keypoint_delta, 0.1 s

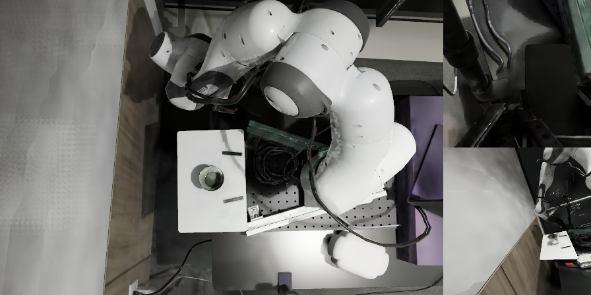R 68 1254 312, 66 71 -24, -34 0 -94, 50. Camera 1312, 0 99 13, 100 0 0

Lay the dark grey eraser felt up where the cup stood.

R496530502485500460512500535
